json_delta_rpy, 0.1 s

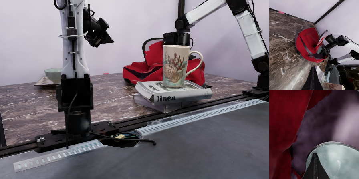R 286 -194 53, -26 26 -93, 96 15 -23, 0. L 368 129 219, 31 -86 -41, -43 -51 75, 0. Camera -552 563 269, 83 -49 -25, -51 -86 -1

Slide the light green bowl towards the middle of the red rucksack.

{"right": {"position": {"x": -0.6, "y": 0.5, "z": -1.1}, "rotation": {"roll": 0.1, "pitch": 0.9, "yaw": 0.2}}}
